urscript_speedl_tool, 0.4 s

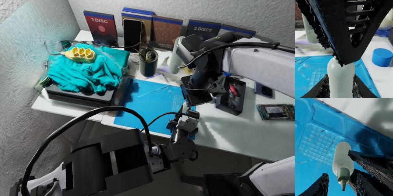R 160 463 234, 1 100 0, 24 0 -97, 33. L 158 508 223, 31 6 95, 95 2 -31, 26. Camera 549, 2 88 47, 100 -2 0

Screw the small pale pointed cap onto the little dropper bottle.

speedl(in_tool([0.000, -0.002, -0.080, -0.01, -0.01, 0.00]), a=5) # right
rq_move(153) # right
speedl(in_tool([0.001, 0.001, -0.001, 0.00, 0.00, 0.00]), a=5) # left
rq_move(107) # left
